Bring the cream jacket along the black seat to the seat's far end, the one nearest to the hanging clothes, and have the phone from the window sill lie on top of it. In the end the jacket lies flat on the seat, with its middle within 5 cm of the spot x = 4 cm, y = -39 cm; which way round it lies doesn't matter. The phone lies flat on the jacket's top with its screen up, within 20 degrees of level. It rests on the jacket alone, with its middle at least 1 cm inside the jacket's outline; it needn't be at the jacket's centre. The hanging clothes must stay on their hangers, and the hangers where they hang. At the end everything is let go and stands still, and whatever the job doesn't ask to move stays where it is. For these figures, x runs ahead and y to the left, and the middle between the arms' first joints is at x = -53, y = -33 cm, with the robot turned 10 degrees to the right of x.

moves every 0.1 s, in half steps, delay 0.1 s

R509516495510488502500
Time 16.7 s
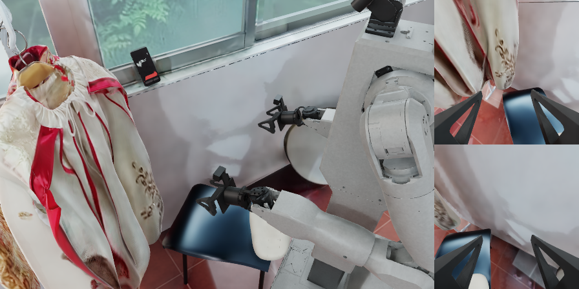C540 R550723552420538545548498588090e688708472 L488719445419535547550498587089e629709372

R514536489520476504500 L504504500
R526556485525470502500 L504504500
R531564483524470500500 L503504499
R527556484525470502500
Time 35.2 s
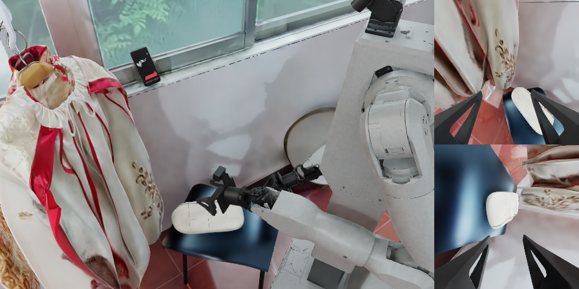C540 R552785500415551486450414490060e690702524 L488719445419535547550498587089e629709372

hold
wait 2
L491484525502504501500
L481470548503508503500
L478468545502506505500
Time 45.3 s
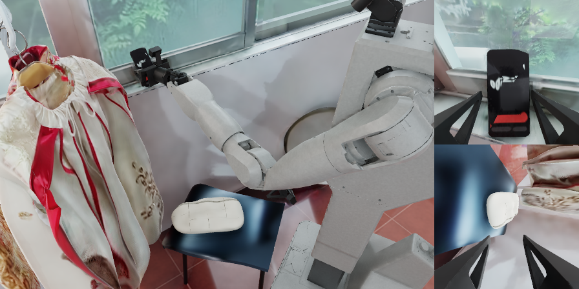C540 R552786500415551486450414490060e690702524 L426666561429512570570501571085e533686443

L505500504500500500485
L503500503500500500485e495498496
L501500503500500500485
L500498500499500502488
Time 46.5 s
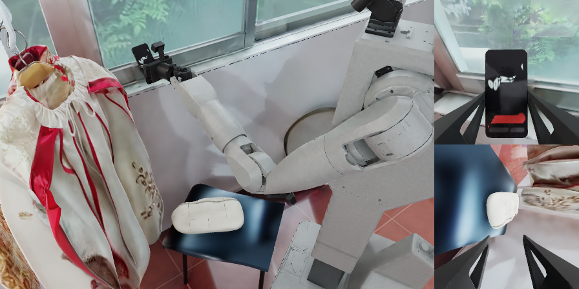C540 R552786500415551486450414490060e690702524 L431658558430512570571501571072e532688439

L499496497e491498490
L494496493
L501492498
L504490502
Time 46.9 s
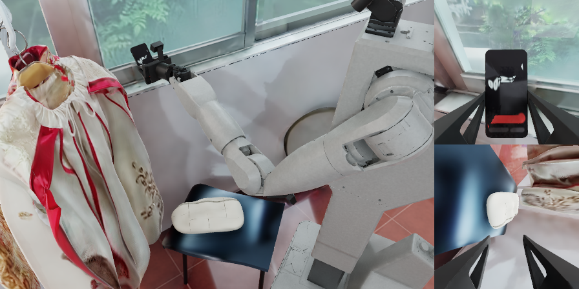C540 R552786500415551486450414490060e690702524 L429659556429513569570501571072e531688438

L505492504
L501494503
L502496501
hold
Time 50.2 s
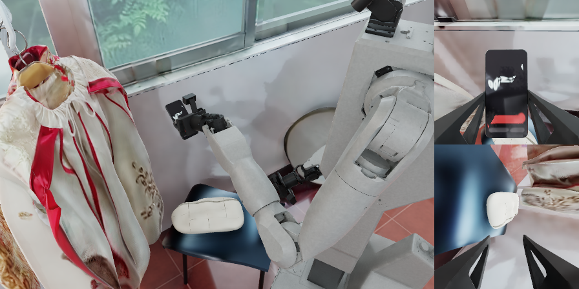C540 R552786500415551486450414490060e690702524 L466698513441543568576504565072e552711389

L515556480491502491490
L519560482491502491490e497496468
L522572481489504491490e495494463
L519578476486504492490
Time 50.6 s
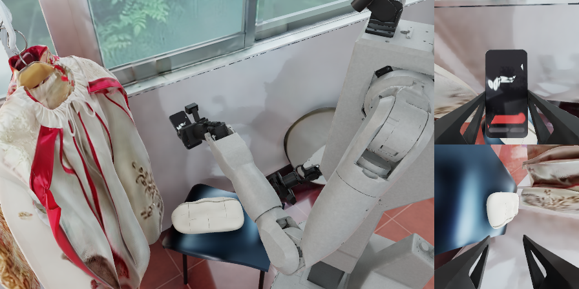C540 R552786500415551486450414490060e690702524 L471710511445551566578503562072e554711385

L508556477490500493490
L512556479490500493490
L519566482490502493490e491492470
L523580477487504490490e489490465
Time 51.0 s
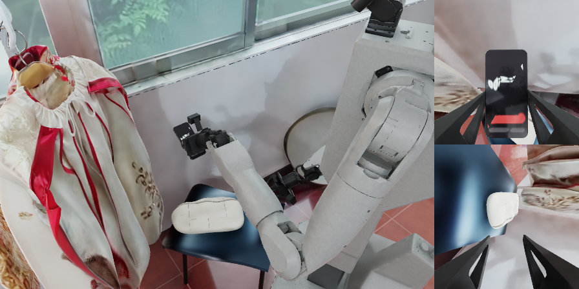C540 R552786500415551486450414490060e690702524 L473720508447556563578503562072e554710380

L514560478490504493490
L506554476490500493490
L510558478490502493490
L521576477489504491490e492492474
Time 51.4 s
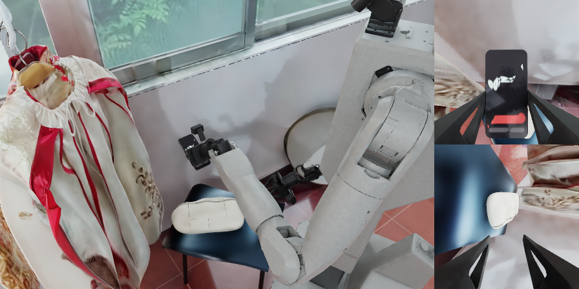C540 R552786500415551486450414490060e690702524 L476731505452563561580503560072e553709376

L517558481492502494490e486490476
L514560478490502493490
L508560477490502493490
L512568477488502492490
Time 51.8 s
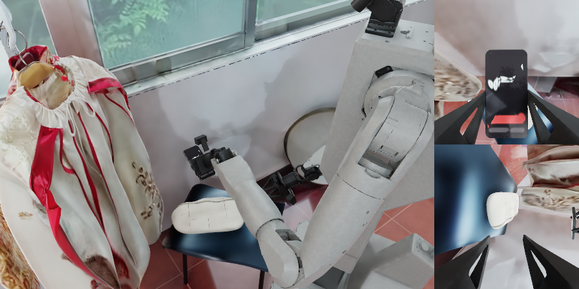C540 R552786500415551486450414490060e690702524 L480744502456569558581503558072e552708373

L513552482490502493490
L519556482491502491490e486490487
L520566480489504491490e483490488
L512574473486504492490
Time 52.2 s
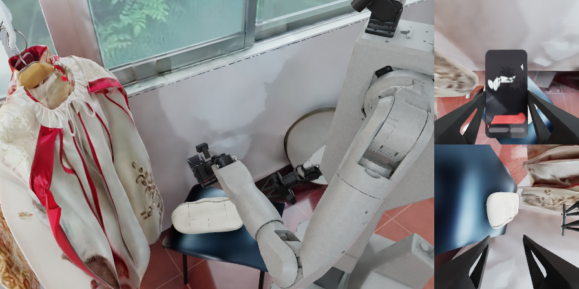C540 R552786500415551486450414490060e690702524 L486755501463575555583501555072e552708372

L503552477489500495490
L506552481488502492490
L514562484487504490490e479492502
L514572482485504489490e475490507
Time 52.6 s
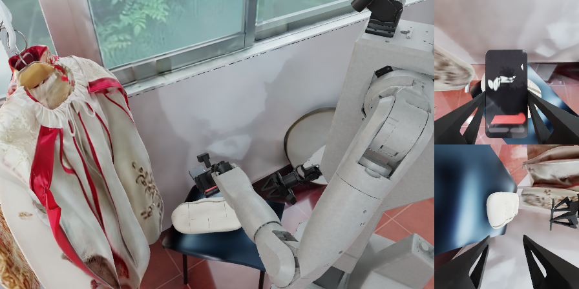C540 R552786500415551486450414490060e690702524 L487767497466580549584502554072e550707372

L508550486491502491490
L503552484493500495490
L499562487493500497490
L508576488493502495490e489498515
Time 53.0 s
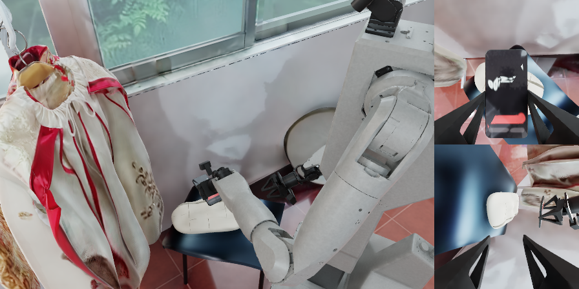C540 R552786500415551486450414490060e690702524 L488778495470584545585501553072e548706374

L512556492493502495490e489496510
L506554496494502493490
L494560499494502493490
L488566501492500494490
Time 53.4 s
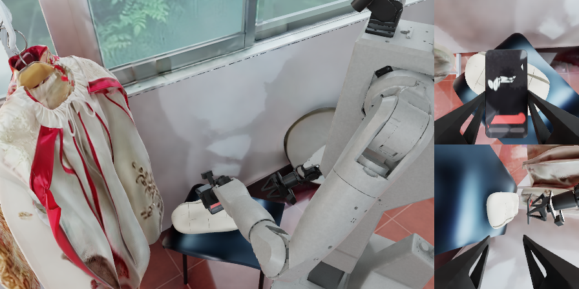C540 R552786500415551486450414490060e690702524 L491791494475587543586499551072e546706377

L495550498491500496490
L500542500
L505540504499502497490
L502540501497502497490
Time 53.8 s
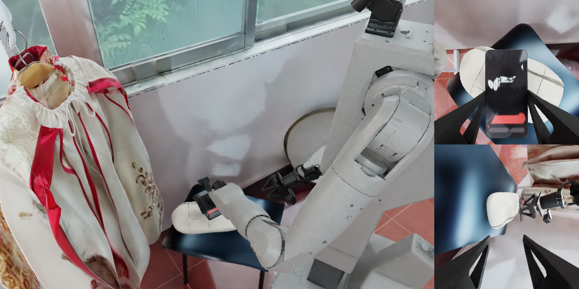C540 R552786500415551486450414490060e690702524 L489800494476589540586500551072e545707383

L502534496
L497524497
L501520498
L501518498496500498490e489496510
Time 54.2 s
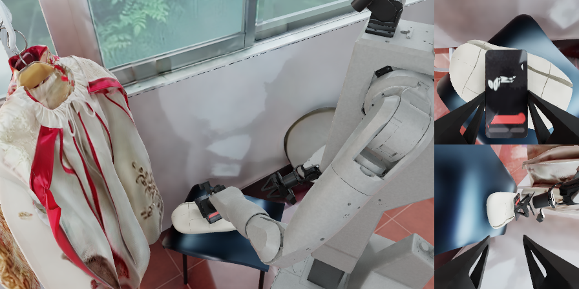C540 R552786500415551486450414490060e690702524 L490806494478590539586500550072e545707387

L501518498e489496510
L496514498
L499518497
L501516494
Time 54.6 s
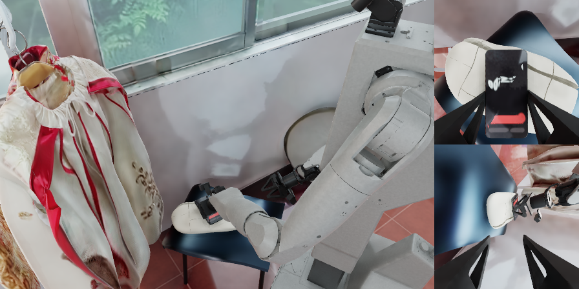C540 R552786500415551486450414490060e690702524 L490809494478590538586500551072e544707388

L502508496
L500504496
L501504494
L502504496
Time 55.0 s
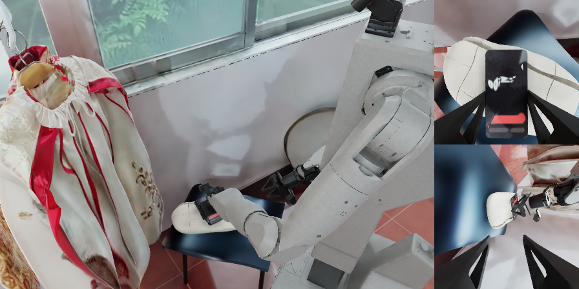C540 R552786500415551486450414490060e690702524 L490809494478590538586500551072e544707389

L502506495
L501504494
L502502496
L502502496
L501502498
L502504496
hold
L501500498499500497519
L500500500499500497519
L500502500500500500514
hold
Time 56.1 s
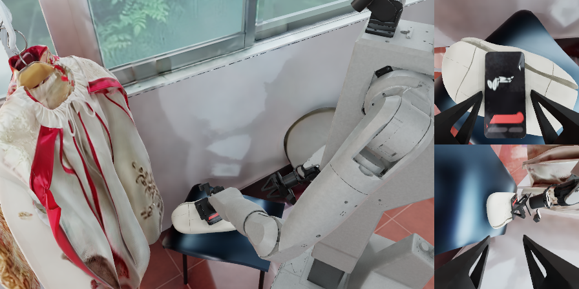C540 R552786500415551486450414490060e690702524 L490809495479590538587499550088e544707389

hold
hold
hold
L501478498
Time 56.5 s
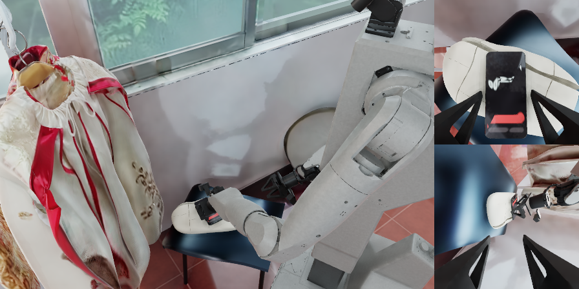C540 R552786500415551486450414490060e690702524 L490809495479590538586499550088e544707388

L501454498
L507426494
L504414482
L510408467
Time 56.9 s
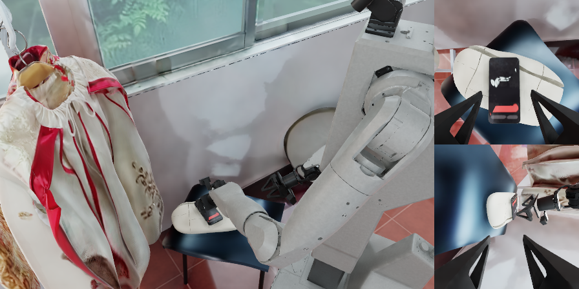C540 R552786500415551486450414490060e690702524 L490795495478590538586500550089e544705382

L522412455
L529414449
L529414449e489472421
L518448469e485476450
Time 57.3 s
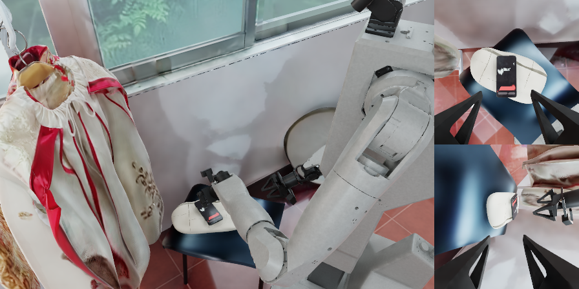C540 R552786500415551486450414490060e690702524 L495777487478590538586499551089e543703370

L503484484
L495500498
hold
L503498503
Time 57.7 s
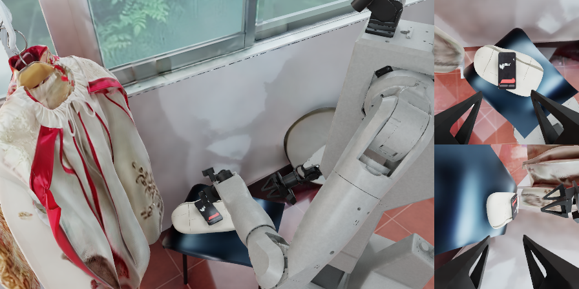C540 R552786500415551486450414490060e690702524 L495775484478590538586499551089e542701364

L503498503
hold
hold
hold
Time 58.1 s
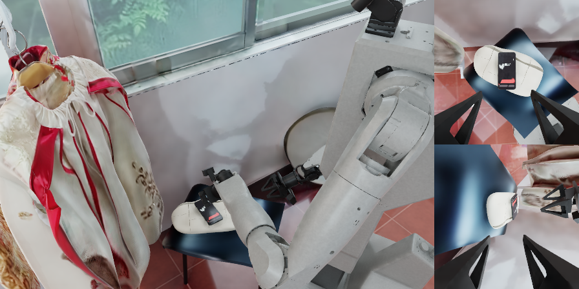C540 R552786500415551486450414490060e690702524 L495775485478590538586499551089e542701365

hold
hold
hold
hold
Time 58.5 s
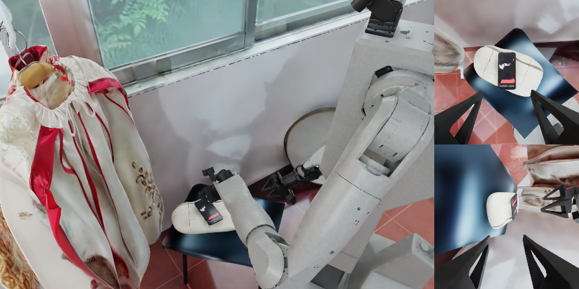C540 R552786500415551486450414490060e690702524 L495775485478590538586499551089e542701365

hold
hold
hold
hold
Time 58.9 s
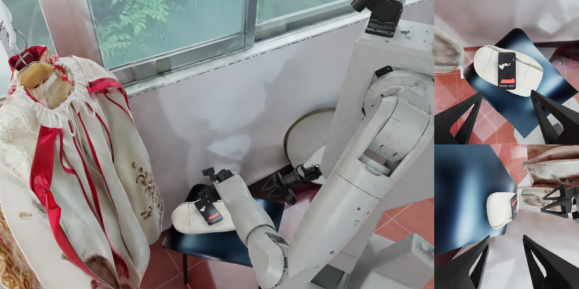C540 R552786500415551486450414490060e690702524 L495775485478590538586499551089e542701365

done
